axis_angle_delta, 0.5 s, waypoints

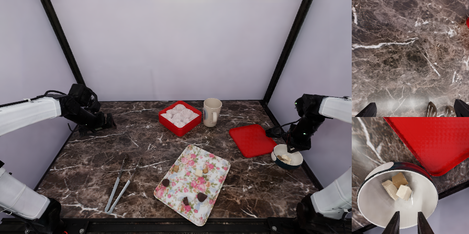R 276 -471 92, 9 -6 -99, 89 -44 11, 24. L 352 319 133, 41 -22 -89, 11 -95 28, 95. Camera -171 -3 652, 76 1 -65, 0 -100 -1

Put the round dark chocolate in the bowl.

right position: 3.9 15.8 2.2; rotation: 0.40 0.67 -0.63 6.4; gripper: 3.7
left position: 0.0 0.0 0.0; rotation: -0.14 -0.77 -0.63 0.1
